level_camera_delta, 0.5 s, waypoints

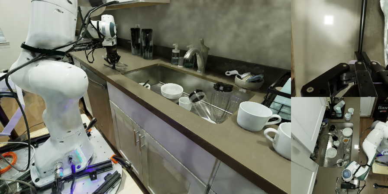R -249 335 1045, -1 100 0, 75 1 67, 5. Camera 348, -1 50 87, 100 2 0

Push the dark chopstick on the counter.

R492498488501495499498
